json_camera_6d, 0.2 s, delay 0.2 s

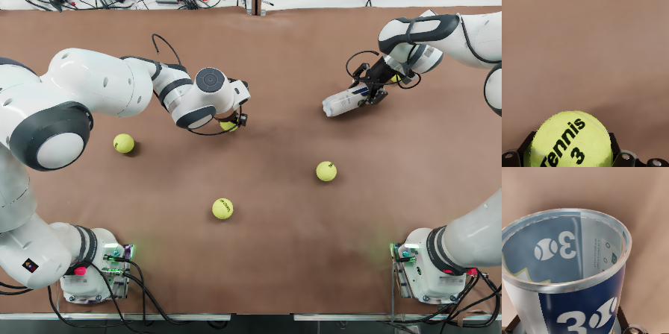R 388 -257 1145, -42 48 77, 38 86 -33, 74. L -74 -159 1109, 7 16 99, 96 24 -11, 64. Camera 1047, -1 -32 -95
{"right": {"position": [0.388, -0.257, 1.145], "rotation": [0.823, -0.160, 0.545, 0.384, 0.864, -0.326], "gripper": 0.074}, "left": {"position": [-0.074, -0.159, 1.109], "rotation": [0.255, -0.958, 0.133, 0.964, 0.241, -0.108], "gripper": 0.064}}

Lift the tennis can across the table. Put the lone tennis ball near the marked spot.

{"right": {"position": [0.371, -0.266, 1.140], "rotation": [0.809, -0.147, 0.570, 0.375, 0.874, -0.308], "gripper": 0.034}, "left": {"position": [-0.068, -0.166, 1.122], "rotation": [0.247, -0.963, 0.110, 0.967, 0.238, -0.093], "gripper": 0.024}}
